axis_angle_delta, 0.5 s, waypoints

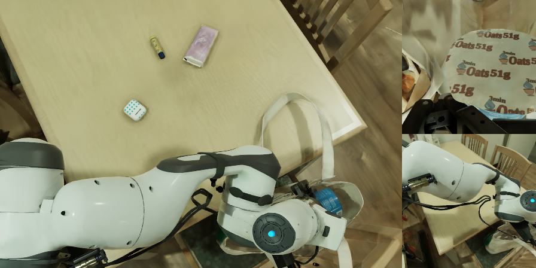R 798 -382 32, 54 -4 -84, 6 100 -1, 79. Camera 486 -347 1032, 14 25 -96, 88 -47 0

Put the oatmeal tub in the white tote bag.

position: -0.2 0.1 0.0; rotation: 0.22 0.72 0.66 0.9; gripper: 8.8
